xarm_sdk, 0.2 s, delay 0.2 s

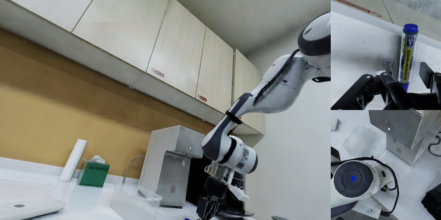R 517 -1 18, 20 17 -96, -35 93 10, 48. Camera 91 464 194, 83 -42 36, -51 -83 22
arm.set_servo_cartesian([517.2, -1.3, 17.7, 174.4, 14.3, -160.8])
arm.set_gripper_position(458)

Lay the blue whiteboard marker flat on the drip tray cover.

arm.set_servo_cartesian([516.9, -1.1, 17.4, 175.3, 14.7, -160.1])
arm.set_gripper_position(460)
